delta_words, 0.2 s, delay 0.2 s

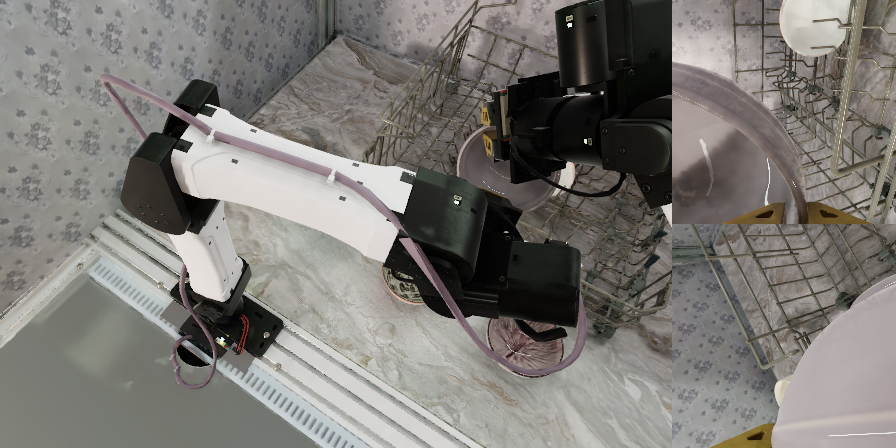R 188 365 364, -18 69 70, 20 73 -66, 11. L 189 436 295, 45 46 77, -20 89 -41, 7. Camera 706, 1 85 53, 100 -1 0

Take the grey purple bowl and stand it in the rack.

R right 1 up 2 away 2 tipaway 1 close 11 L left 1 away 1 open 17
